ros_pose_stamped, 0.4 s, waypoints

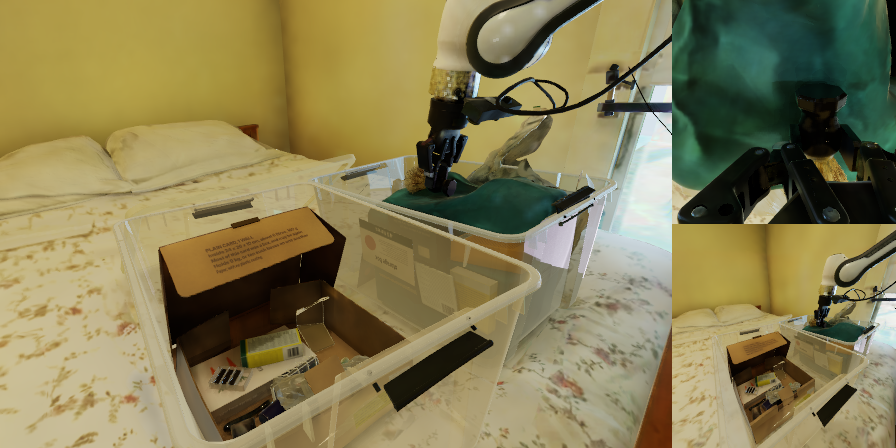R 588 104 190, 12 -1 -99, 3 100 -1, 36. Camera 164 747 422, 69 -60 -40, -66 -75 -2
pose: {position: {x: 0.5883, y: 0.1041, z: 0.1901}, orientation: {x: 0.013, y: 0.998, z: -0.004, w: 0.058}}
gripper: {position: 0.0360}

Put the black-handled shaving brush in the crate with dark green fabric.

pose: {position: {x: 0.5813, y: 0.1035, z: 0.1853}, orientation: {x: 0.014, y: 0.999, z: 0.001, w: 0.049}}
gripper: {position: 0.0548}
